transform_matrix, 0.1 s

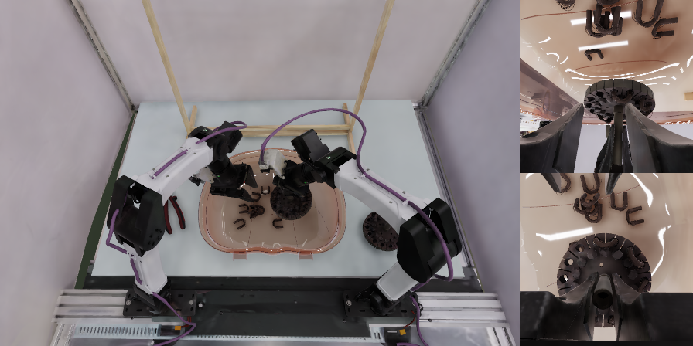R 285 -48 153, 16 61 -78, 98 -19 6, 15. L 286 55 141, -8 -28 -95, 98 -21 -2, 43. Camera -160 -7 976, 52 3 -85, 1 -100 -4
right matrix: 0.116 0.980 0.162 0.285 0.773 -0.191 0.605 -0.048 0.624 0.055 -0.779 0.153; gripper: 0.015
left matrix: 0.194 0.977 -0.084 0.286 0.935 -0.210 -0.285 0.055 -0.296 -0.023 -0.955 0.141; gripper: 0.043

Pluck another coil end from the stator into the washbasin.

right matrix: 0.091 0.994 0.059 0.267 0.721 -0.107 0.684 -0.033 0.686 -0.020 -0.727 0.173; gripper: 0.000
left matrix: 0.182 0.981 -0.070 0.284 0.930 -0.195 -0.313 0.044 -0.320 -0.009 -0.947 0.151
